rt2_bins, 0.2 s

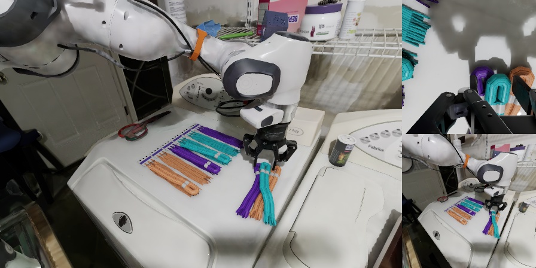R 619 -320 25, -2 5 -100, 41 -91 -6, 48. Camera 194 -488 446, 59 58 -57, 66 -75 -8

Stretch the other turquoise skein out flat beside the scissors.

0 125 124 129 130 130 120 114
